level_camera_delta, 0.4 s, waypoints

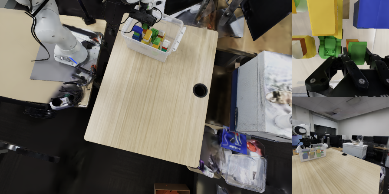R 0 809 654, -1 100 -1, -91 -1 42, 39. Camera 876, 0 98 22, 100 0 0

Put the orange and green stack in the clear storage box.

R500499500500500499505
